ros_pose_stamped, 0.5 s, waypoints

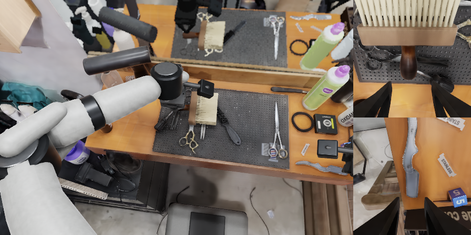R 306 -313 61, -1 -4 -100, 99 -13 -1, 29. L 447 170 77, -1 3 -100, -100 -2 1, 49. Camera 125 80 726, 38 11 -92, 13 -99 -7
right_pose: {position: {x: 0.3061, y: -0.3129, z: 0.0611}, orientation: {x: 0.753, y: 0.658, z: -0.016, w: 0.010}}
right_gripper: {position: 0.0289}
left_pose: {position: {x: 0.4466, y: 0.1704, z: 0.0766}, orientation: {x: -0.715, y: 0.699, z: 0.012, w: 0.008}}
left_gripper: {position: 0.0487}

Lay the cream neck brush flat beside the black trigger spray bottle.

right_pose: {position: {x: 0.3060, y: -0.3132, z: 0.0610}, orientation: {x: 0.753, y: 0.657, z: -0.016, w: 0.010}}
right_gripper: {position: 0.0296}
left_pose: {position: {x: 0.4518, y: 0.1696, z: 0.0344}, orientation: {x: -0.714, y: 0.700, z: 0.012, w: 0.007}}
left_gripper: {position: 0.0495}
